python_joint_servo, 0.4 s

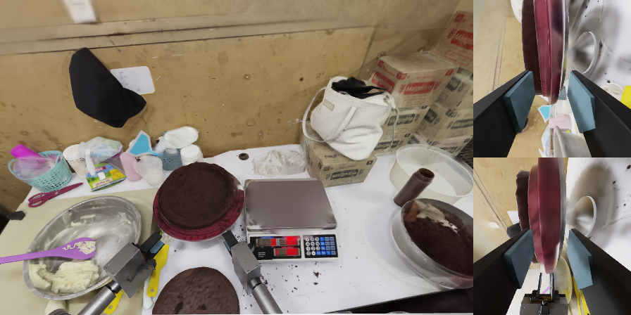R joints 117 -105 -20 44 113 61 -142, 409 35 138, 87 49 -8, -7 -5 -100, 36. L joints -79 -60 142 -74 140 43 -71, 402 262 144, 86 -50 -9, -8 4 -100, 36. Torso joints 162. Base. Camera 73 3 833, 72 0 -70, 0 -100 -1
right.servo_j([2.048, -1.825, -0.348, 0.767, 1.969, 1.070, -2.485])
right.gripper.move(0.036)
left.servo_j([-1.379, -1.055, 2.484, -1.296, 2.441, 0.757, -1.235])
left.gripper.move(0.036)
torso.move(0.162)
base.move(0.000, 0.000, 0.000)

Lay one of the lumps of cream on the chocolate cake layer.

right.servo_j([2.043, -1.794, -0.340, 0.833, 1.972, 1.089, -2.524])
right.gripper.move(0.035)
left.servo_j([-1.342, -1.012, 2.461, -1.424, 2.387, 0.705, -1.165])
left.gripper.move(0.035)
